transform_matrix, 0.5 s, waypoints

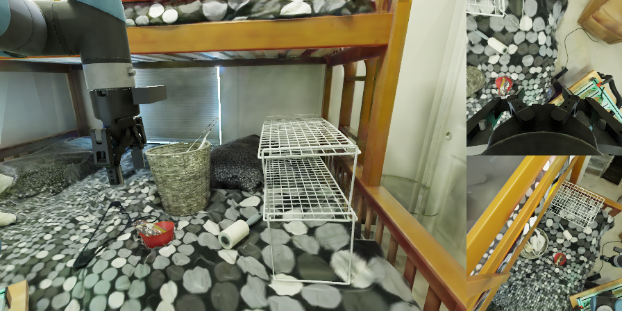R 349 2 370, 2 -3 -100, -65 -76 1, 85. Camera 244 -464 541, 58 76 -31, 79 -61 -2
matrix: 0.762 -0.647 0.022 0.349 -0.647 -0.762 -0.027 0.002 0.034 0.007 -0.999 0.370; gripper: 0.085

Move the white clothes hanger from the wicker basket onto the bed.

matrix: 0.835 -0.480 0.268 0.545 -0.397 -0.864 -0.311 0.048 0.380 0.154 -0.912 0.390
